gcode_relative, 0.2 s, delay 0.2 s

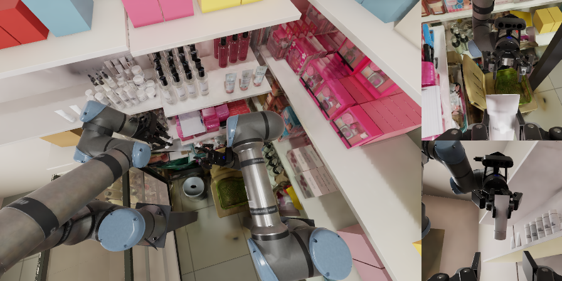R 338 142 -99, -1 83 55, 100 2 -1, 50. L 346 249 12, 7 -57 -82, -99 -13 1, 29. Camera 76 2 650, 41 9 -91, 9 -99 -6

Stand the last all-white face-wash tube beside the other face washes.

T1 G91 G1 X-0.3 Y0.3 Z0.2 A0.0 B0.0 C0.0 S50.2
T2 G91 G1 X2.2 Y56.3 Z8.4 A-1.7 B-3.0 C11.3 S0.0
